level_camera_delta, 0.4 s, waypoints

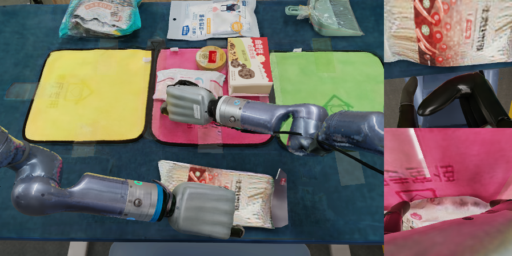R -23 674 484, 6 79 61, -99 0 11, 104, tips 4 67 145, 4 161 145, -14 84 91, -31 83 84, -45 82 69. L 6 640 188, 1 100 -4, 99 -1 -12, 96, tips 11 67 140, 21 154 143, 32 81 98, 42 80 77, 56 83 63. Camera 695, -3 85 52, 100 3 0

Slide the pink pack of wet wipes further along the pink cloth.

R499500517507497500500 L500500500500500500506t500501500i500499500
